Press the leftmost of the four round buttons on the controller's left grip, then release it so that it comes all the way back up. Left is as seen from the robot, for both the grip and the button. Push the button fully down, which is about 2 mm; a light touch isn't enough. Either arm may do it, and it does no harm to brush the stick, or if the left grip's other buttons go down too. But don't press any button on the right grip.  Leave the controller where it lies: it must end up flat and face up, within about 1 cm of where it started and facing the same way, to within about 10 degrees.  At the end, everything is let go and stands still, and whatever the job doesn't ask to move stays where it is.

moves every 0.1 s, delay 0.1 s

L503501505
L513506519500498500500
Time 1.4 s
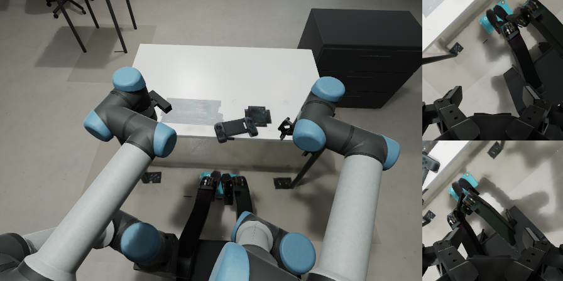C557 R575679361499600502571502430085 L450677368502600503572501431085

L528513539499497500500
L546525562499494500500
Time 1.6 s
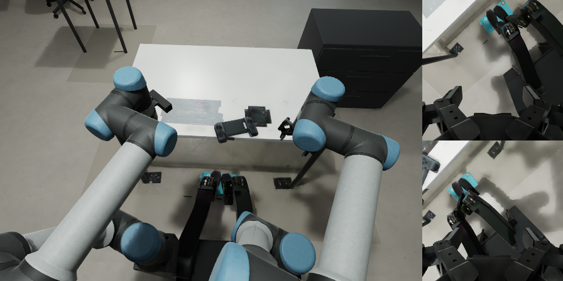C557 R575679361499600502571502430085 L452677371502600503573501432085

L565539583499493500500
L582557599498491501500
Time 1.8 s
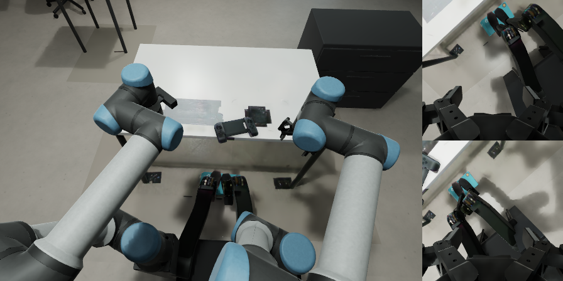C557 R575679361499600502571502430085 L458680378502600503575500434085

L569550580499493501500
L578564583498492501500
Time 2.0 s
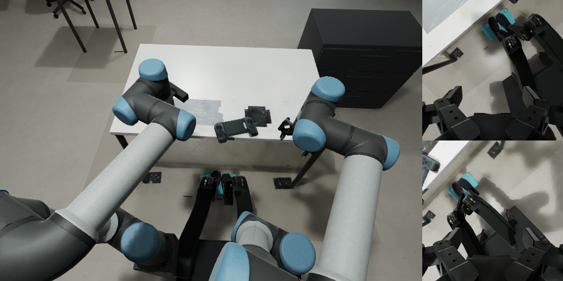C557 R575679361499600502571502430085 L468686390502600502577500436085

L584579582498491501500
L568566564499493501500
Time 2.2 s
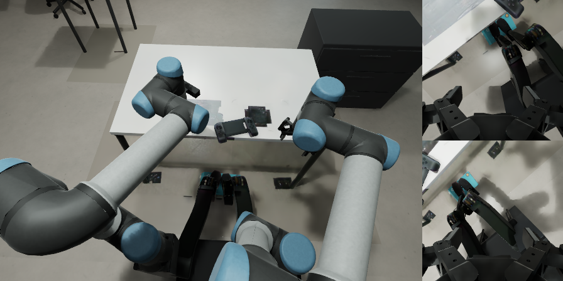C557 R575679361499600502571502430085 L476693399501600502579500439085

L575580564499492501500
L576589559499492501500
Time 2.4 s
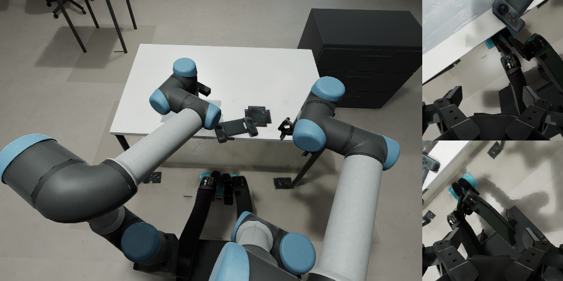C557 R575679361499600502571502430085 L486702407501600501581500442085

L560573545499494500500
L560578541499494500500
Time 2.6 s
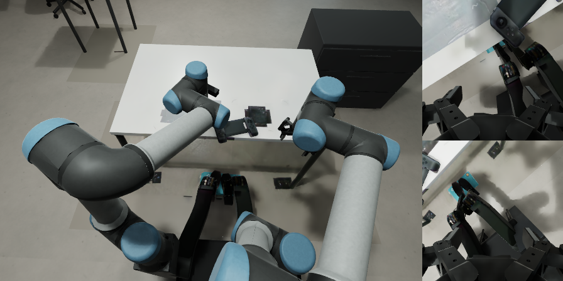C557 R575679361499600502571502430085 L494712414500600501583500445085

L553573533499495501500
L543562525499496501500
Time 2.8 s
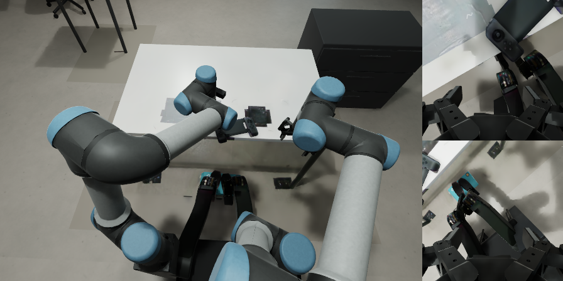C557 R575679361499600502571502430085 L501721419500600501585500447085

L531545516
L520528509
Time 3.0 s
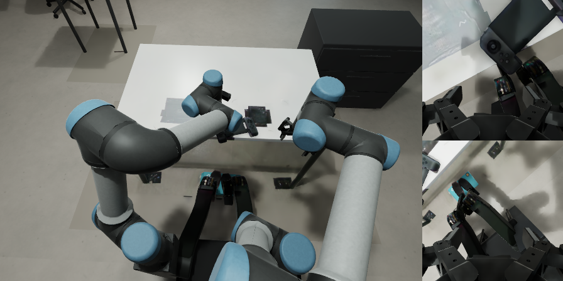C557 R575679361499600502571502430085 L506728422500600500586500448085

L511516504
L506508501
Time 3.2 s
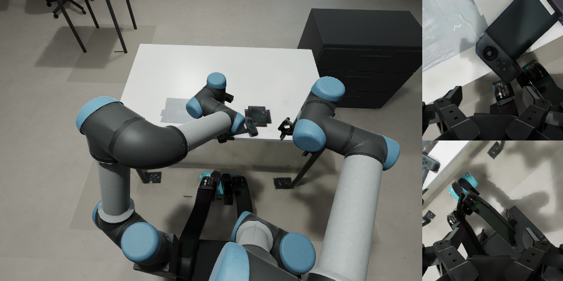C557 R575679361499600502571502430085 L508731423500600500586500449085

L504505500
L503503499
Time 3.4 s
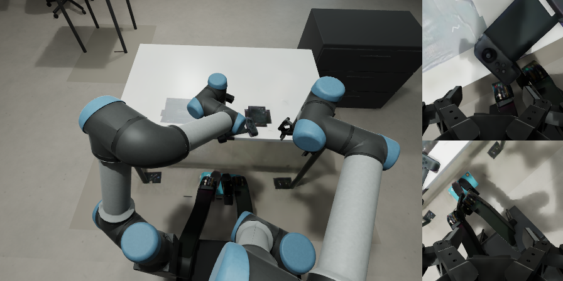C557 R575679361499600502571502430085 L508731423500600500586500449085

L502502499
L501501499
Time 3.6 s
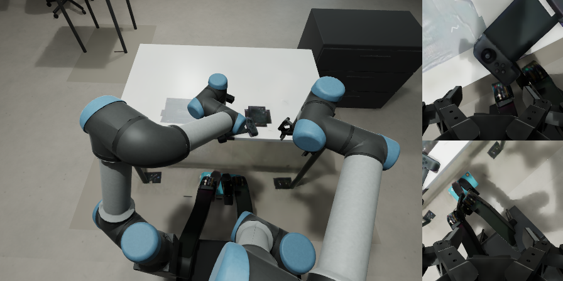C557 R575679361499600502571502430085 L509732423500600500586500449085

hold
hold
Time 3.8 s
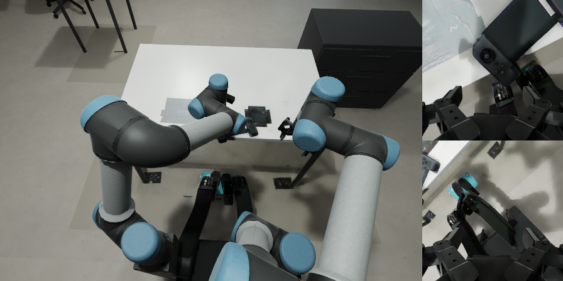C557 R575679361499600502571502430085 L509732423500600500586500449085

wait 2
L500506500500500500460
L501511501500500500460
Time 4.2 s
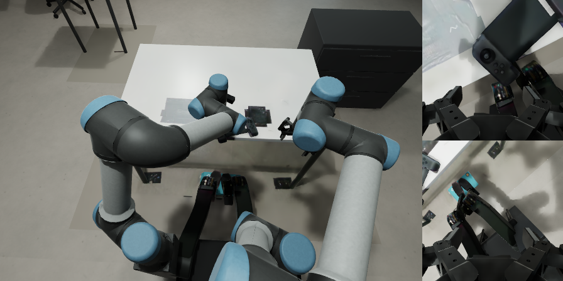C557 R575679361499600502571502430085 L509732423500600500586500449085

L502512501500500500460
L502515501
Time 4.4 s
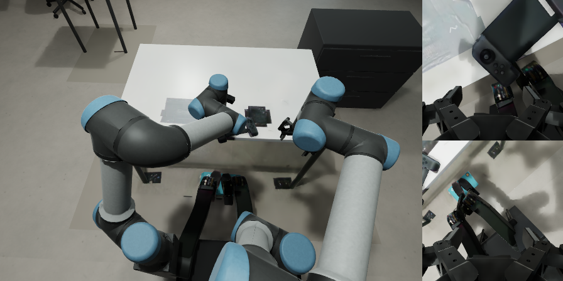C557 R575679361499600502571502430085 L509733423500600500586500449074

L502516500500499500460
L502516500500499500460
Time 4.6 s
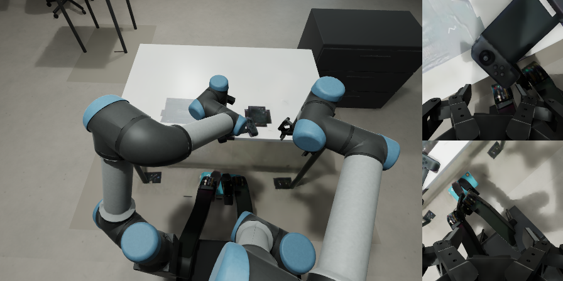C557 R575679361499600502571502430085 L510734423500600500586500449046

L502516500500499500460
L502516500500499500460
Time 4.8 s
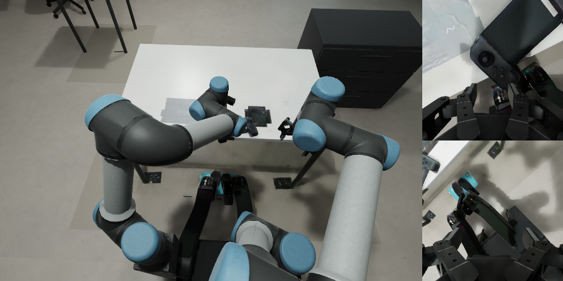C557 R575679361499600502571502430085 L510736423500600500586500449037

L502516500499500500463
L502514500499500500476
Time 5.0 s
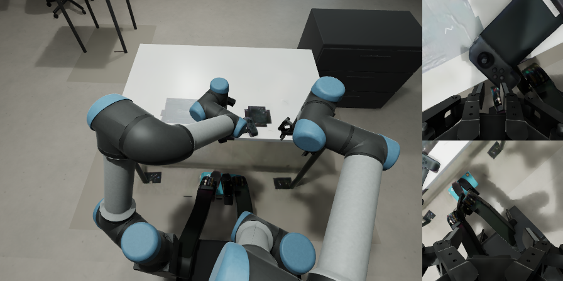C557 R575679361499600502571502430085 L510738423500600501586500449010

L501514499499500500490
L501512499500500500495
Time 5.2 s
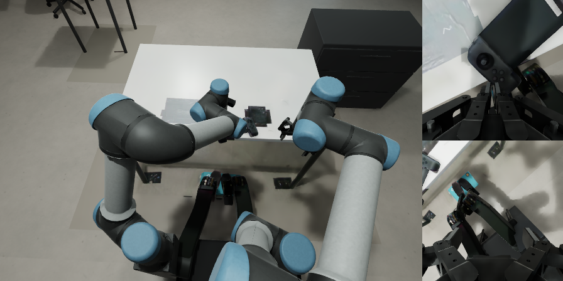C557 R575679361499600502571502430085 L511739424500600500586500449002

L500511499
L500511499
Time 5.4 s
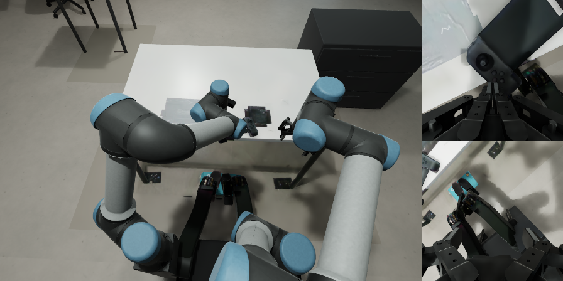C557 R575679361499600502571502430085 L511741424500600500586500449001

L500509499
L499508499
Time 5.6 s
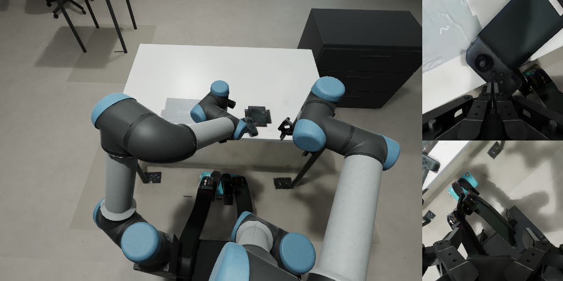C557 R575679361499600502571502430085 L511742424500600501586500449001

L499508498
L499508498
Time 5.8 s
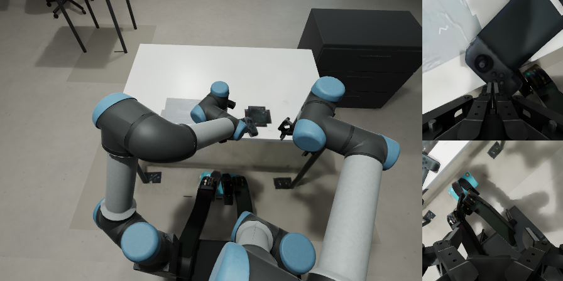C557 R575679361499600502571502430085 L511742424500600501586500449001

L499507498
L499507499
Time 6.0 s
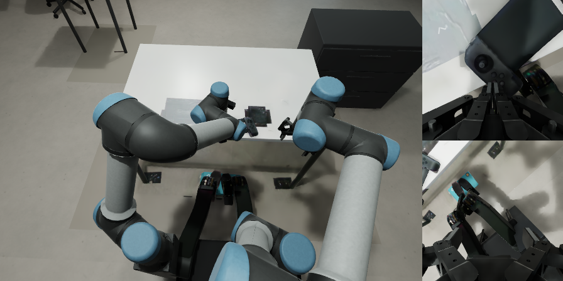C557 R575679361499600502571502430085 L511743424500600501586500449001

L499506499
L499506499
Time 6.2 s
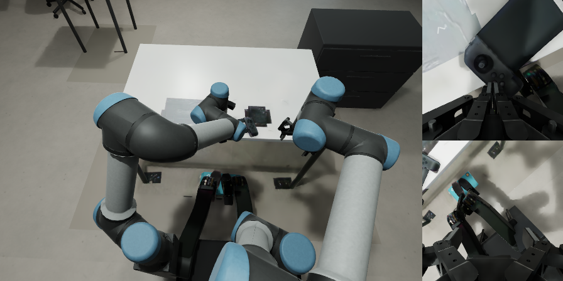C557 R575679361499600502571502430085 L511744424500600501586500449001

L499506499
L499506499
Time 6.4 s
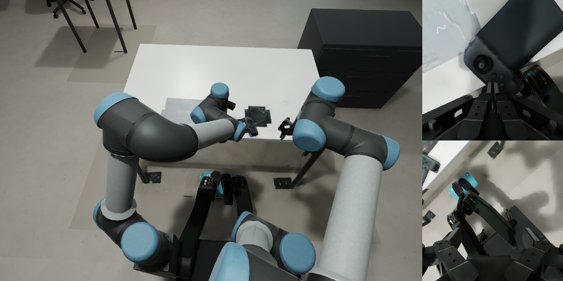C557 R575679361499600502571502430085 L511744424500600501586500449001

L499506498
L499506498
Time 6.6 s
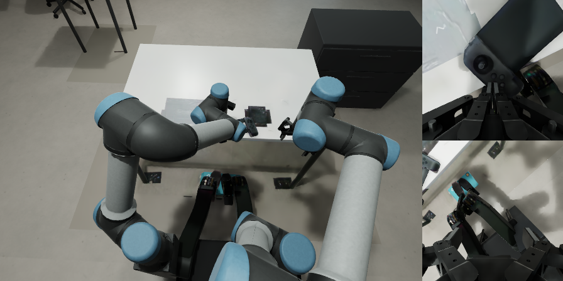C557 R575679361499600502571502430085 L511745424500600501586500449001

L499506498
L499505499
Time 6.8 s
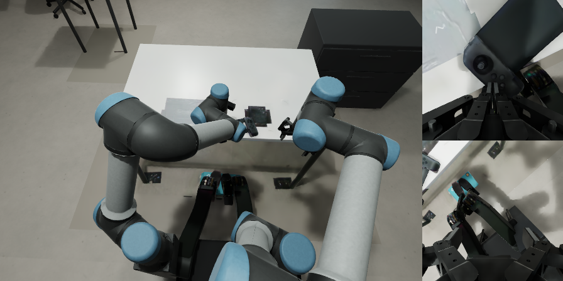C557 R575679361499600502571502430085 L511745424500600501586500449001

L499505499
L499505499
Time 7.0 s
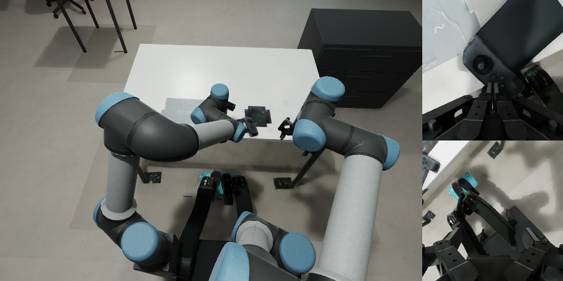C557 R575679361499600502571502430085 L511745424500600501586500449001

L499505499
L499505498
L499505498
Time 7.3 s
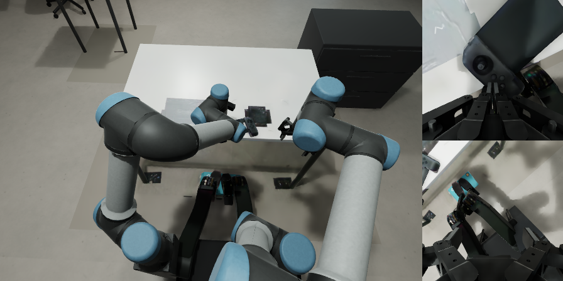C557 R575679361499600502571502430085 L511746424500600501586500449001

L498505498
L498505498
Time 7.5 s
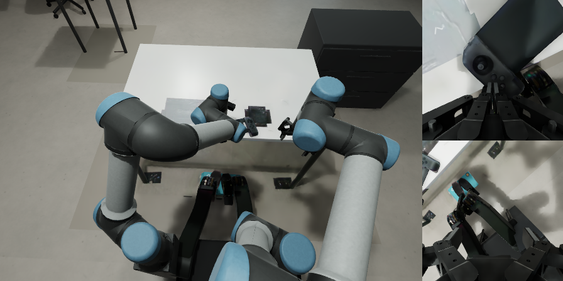C557 R575679361499600502571502430085 L511746424500600501586500449001

L498505498
L498505498
L498505497
L498505497
L498505497
L498505497
L498505497
L498505497
L498505497
L498499497
L498493497
L498487497
L498484498
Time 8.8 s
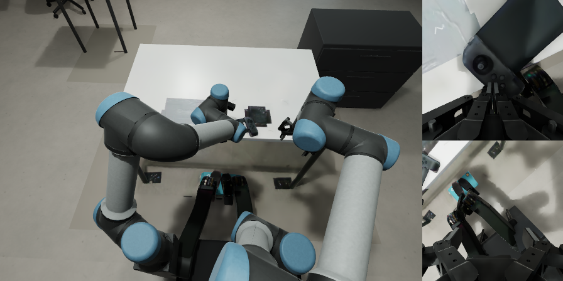C557 R575679361499600502571502430085 L511745423500600501586500449001

L499485499
L500488500
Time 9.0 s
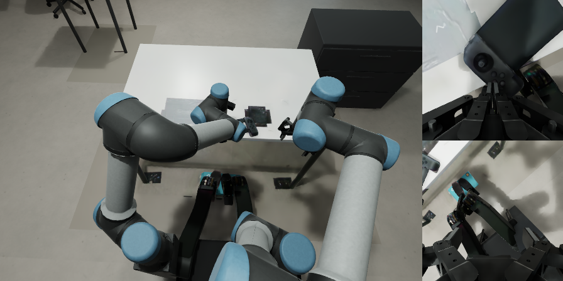C557 R575679361499600502571502430085 L511743423500600500586500449001

L500492500
L500494500
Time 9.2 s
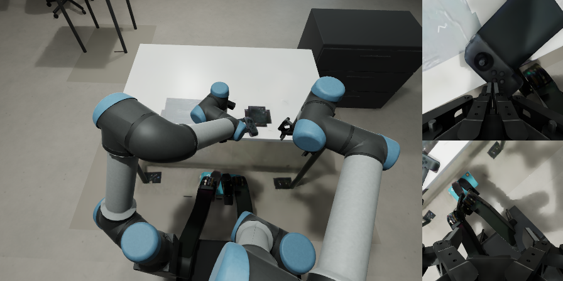C557 R575679361499600502571502430085 L511743423500600500586500449001

L500496500
L500496500
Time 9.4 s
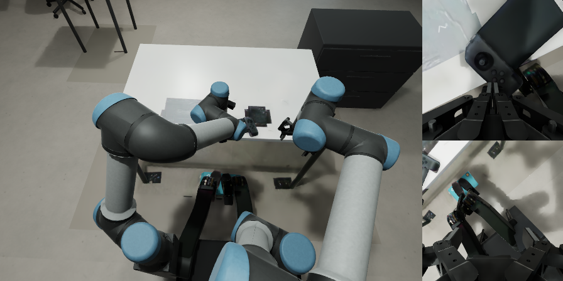C557 R575679361499600502571502430085 L511742423500600500586500449001

L500497500
L500498500
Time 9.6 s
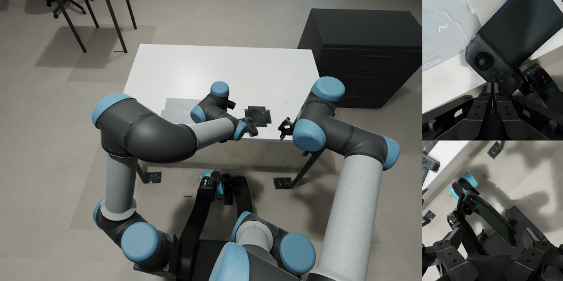C557 R575679361499600502571502430085 L511742423500600500586500449001

hold
hold
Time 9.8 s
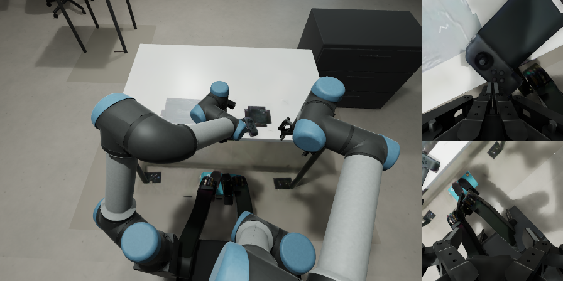C557 R575679361499600502571502430085 L511741423500600500586500449001

hold
L500495500499500500540
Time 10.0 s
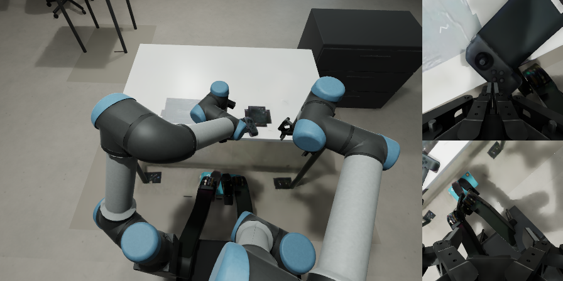C557 R575679361499600502571502430085 L511741423500600500586500449001

L500489500499500500540
L500483500499500500540
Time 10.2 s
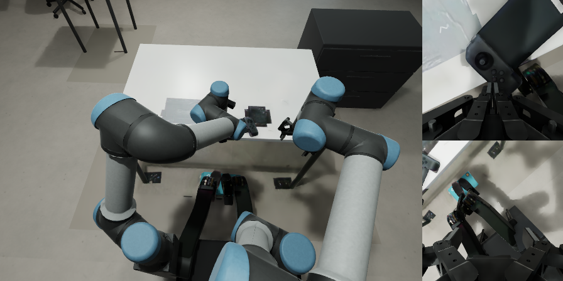C557 R575679361499600502571502430085 L511741423500600500586500449001

L500479500500500500540
L500476501500500500540
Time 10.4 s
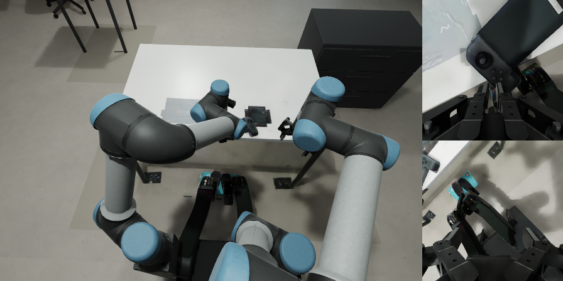C557 R575679361499600502571502430085 L511739423500600500586500449026

L500475501500500500540
L500477501500500500540
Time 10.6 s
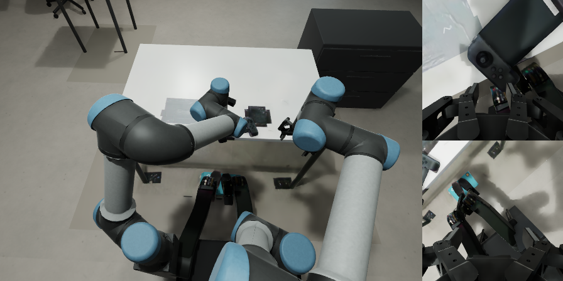C557 R575679361499600502571502430085 L511736423500600500586500449041

L500483501500500500540
L500489500500500500536
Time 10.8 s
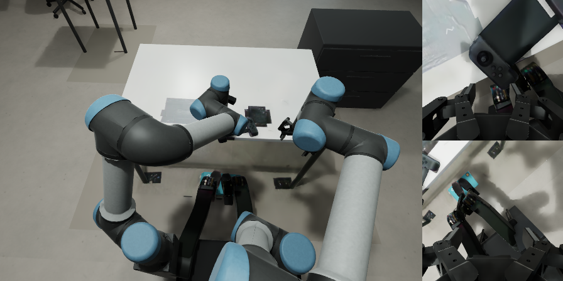C557 R575679361499600502571502430085 L511733423500600500586500449062

L500494500500500500523
L500497500500500500509
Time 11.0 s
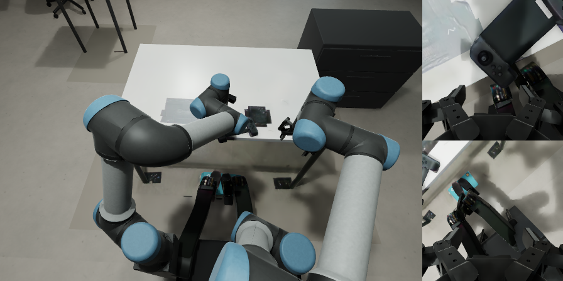C557 R575679361499600502571502430085 L511732423500600500586500449080

hold
hold
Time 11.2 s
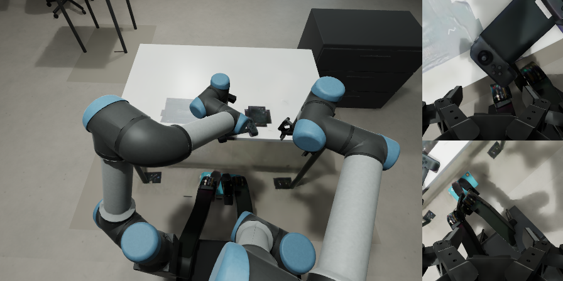C557 R575679361499600502571502430085 L511732423500600500586500449085

hold
hold
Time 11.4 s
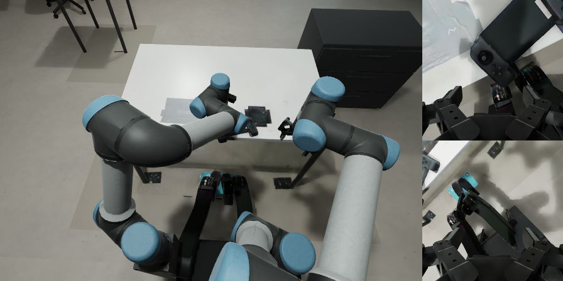C557 R575679361499600502571502430085 L511731423500600500586500449085

hold
hold
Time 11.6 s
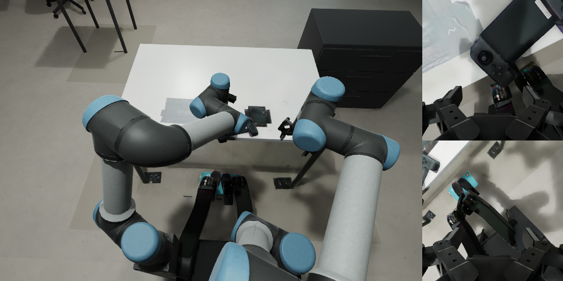C557 R575679361499600502571502430085 L511731423500600500586500449085

hold
hold
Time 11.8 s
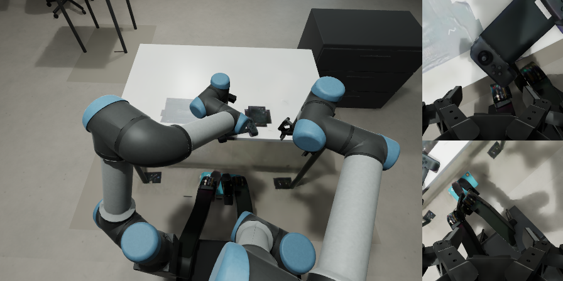C557 R575679361499600502571502430085 L511731423500600500586500449085

hold
hold
